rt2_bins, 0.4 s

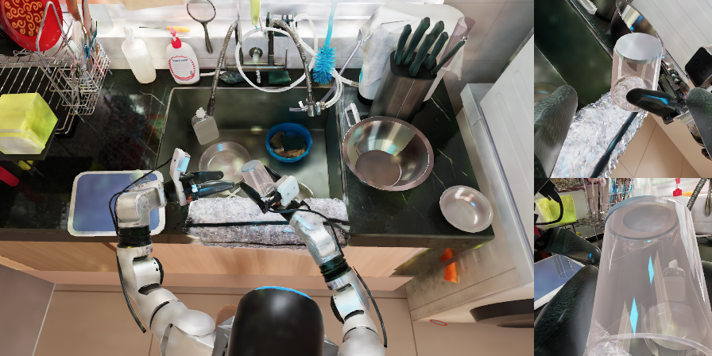R 379 101 138, 58 81 11, 82 -57 -10, 57. L 353 171 157, 51 -84 -21, -58 -51 63, 78. Camera -5 -6 862, 47 10 -88, 15 -99 -3

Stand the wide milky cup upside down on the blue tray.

0 129 130 128 128 127 129 204 128 127 128 126 128 127 0
